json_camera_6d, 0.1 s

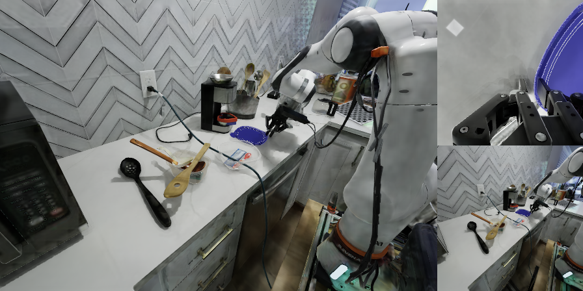R 272 -62 1011, -39 79 47, -92 -32 -23, 21. Camera 488, 5 -85 -53
{"arm": {"position": [0.272, -0.062, 1.011], "rotation": [0.030, 0.523, -0.852, -0.919, -0.321, -0.230], "gripper": 0.021}}

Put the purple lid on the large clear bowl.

{"arm": {"position": [0.273, -0.061, 1.011], "rotation": [0.030, 0.522, -0.853, -0.920, -0.319, -0.228], "gripper": 0.021}}
